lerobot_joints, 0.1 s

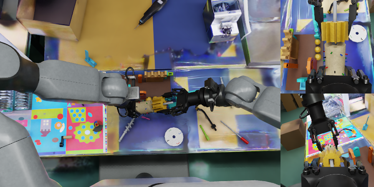R joints 15 21 -83 108 63 -6 -36, 342 -60 206, 0 82 -57, 96 -16 -24, 62. L joints 134 69 -66 -110 -79 23 5, 341 20 151, 0 -32 -95, -100 0 0, 50. Camera 136 23 1135, 26 -1 -96, -3 -100 0
{"right_j1.pos": 15.0, "right_j2.pos": 20.9, "right_j3.pos": -83.0, "right_j4.pos": 108.3, "right_j5.pos": 62.9, "right_j6.pos": -5.8, "right_j7.pos": -35.8, "right_grip.pos": 69, "left_j1.pos": 133.8, "left_j2.pos": 69.0, "left_j3.pos": -65.9, "left_j4.pos": -110.4, "left_j5.pos": -79.5, "left_j6.pos": 23.4, "left_j7.pos": 5.5, "left_grip.pos": 56}

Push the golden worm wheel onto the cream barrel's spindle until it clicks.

{"right_j1.pos": 14.5, "right_j2.pos": 21.8, "right_j3.pos": -83.1, "right_j4.pos": 108.1, "right_j5.pos": 63.0, "right_j6.pos": -5.6, "right_j7.pos": -35.0, "right_grip.pos": 24, "left_j1.pos": 133.8, "left_j2.pos": 68.9, "left_j3.pos": -65.9, "left_j4.pos": -110.5, "left_j5.pos": -79.3, "left_j6.pos": 23.0, "left_j7.pos": 5.6, "left_grip.pos": 10}
